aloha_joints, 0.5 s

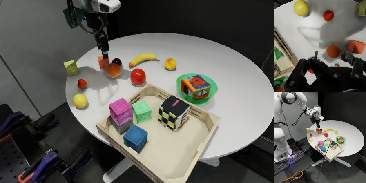R joints -3 18 8 -125 -2 144 33, 567 62 156, 3 3 -100, 44 90 4, 79. Camera 210 -436 461, 56 50 -66, 64 -77 -2
[-0.048, 0.313, 0.148, -2.177, -0.033, 2.517, 0.579, 0.90]

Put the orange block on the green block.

[0.066, 0.471, 0.127, -1.966, -0.091, 2.429, 0.774, 0.90]
